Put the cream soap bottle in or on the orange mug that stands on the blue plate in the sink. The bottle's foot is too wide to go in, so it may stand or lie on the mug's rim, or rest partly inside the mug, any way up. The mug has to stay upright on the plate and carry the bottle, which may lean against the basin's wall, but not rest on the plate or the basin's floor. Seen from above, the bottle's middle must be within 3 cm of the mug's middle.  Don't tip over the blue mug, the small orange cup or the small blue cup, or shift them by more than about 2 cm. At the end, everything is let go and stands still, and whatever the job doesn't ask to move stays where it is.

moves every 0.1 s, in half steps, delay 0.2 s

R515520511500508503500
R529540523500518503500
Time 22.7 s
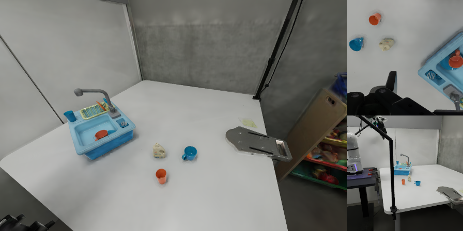C535 R425503300518596520402515516088e377436172

R546560536499526506500
R556574544499532506500
R554572545499532506500
R554574545499534506500
R554572547499536506500
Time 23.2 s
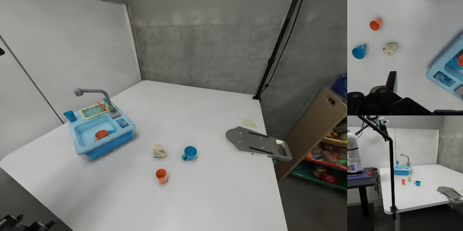C535 R431513304517597517405512529088e378431180

R551566547499536506500
R552564549499538506500
R555564552499540506500
R551558550499536506500
R553562550499536506500
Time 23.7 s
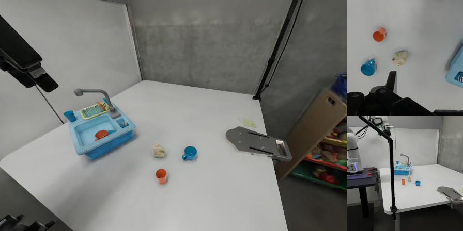C535 R440526310516598513414507550088e383423198

R556564554499538506500
R551558547498534504500
R552562549498536504500
R553566550499538506500
R548556547499534506500
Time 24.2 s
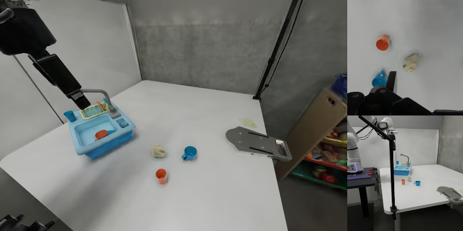C535 R448538316514599509427504568088e391420215

R551562547499536506500
R553566550499538506500
R548558547501534504500
R549564548499536506500
R552568549499538506500
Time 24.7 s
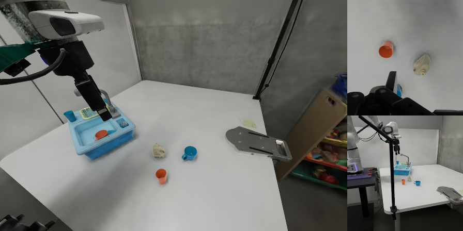C535 R456550322510599505446501584088e403421231

R548562547500534503500
R551566547501534504500
R555572546499538506500
R553566543499534506500
R556572544501536504500
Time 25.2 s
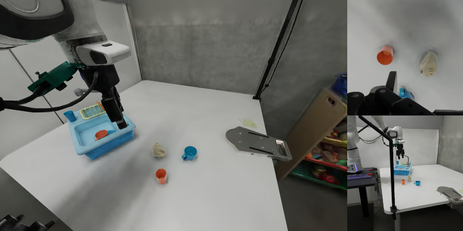C535 R462561328506600502464500593088e413426243

R557576545501536504500
R553574543501536504500
R553578546499536506500
R551582547499536506500
R548580547501534504500
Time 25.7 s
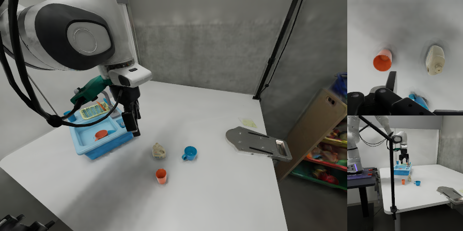C535 R470574333503600500485500599088e423434254

R536562540501526504500
R531556537501520502500
R526548533501516502500
R523542528503512500500
R520536525502510499500
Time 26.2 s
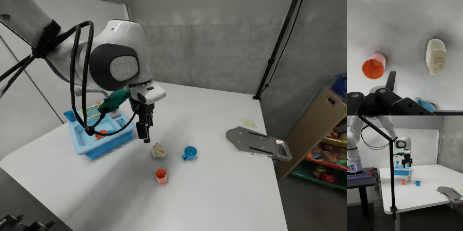C535 R476586338499600499500501600088e430443263

R518532522502510499500
R517526520502508499500
R514522519502508499500
R513520518502506499500
R513518515502506499500
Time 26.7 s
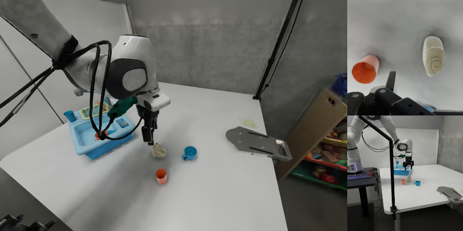C535 R478592340498600499504501600088e433448267

R513518515502506499500
R511514512502506499500
R508508511
R507504510
R506502508
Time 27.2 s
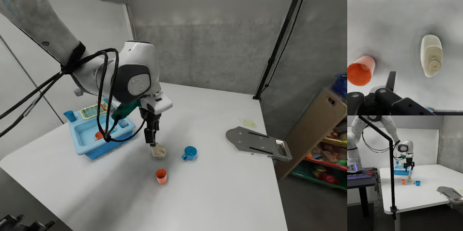C535 R479595341498600499505501600088e435451268

R506500508
R506500508
R505500506
R501502504
hold
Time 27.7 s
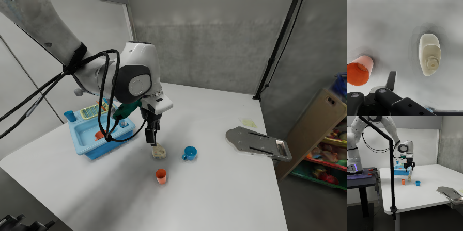C535 R480595342498600500507500600088e434451269

hold
hold
hold
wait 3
R500526500500506500466
R499550498500510500466
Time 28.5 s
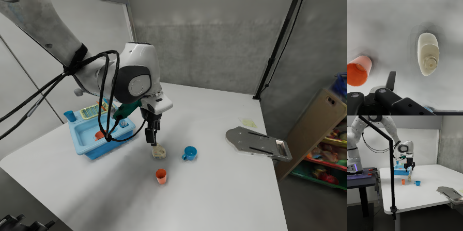C535 R480595342499600500507500600088e434452270

R500564497500512500470
R500554500500508500480
R502548503500506500490
R504538505
R504534505
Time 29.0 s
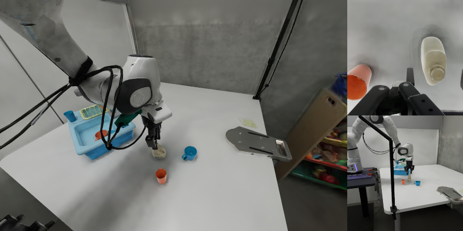C535 R480604341499600500512500599054e436456272

R501530504
R501526504
R501524504
R502522503
R501520502
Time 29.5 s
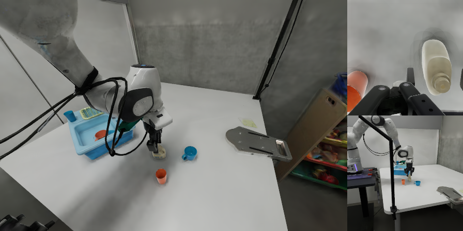C535 R480610342499600500513500599054e437460274

R501520502
R500514503
R500508503
R500504503
hold
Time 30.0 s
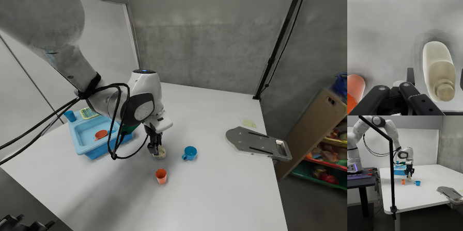C535 R480613342499600500513500599054e438463276

hold
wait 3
R500500500500502500460
R500500500500502500460
R500500500500500500460
R500500500500500500460
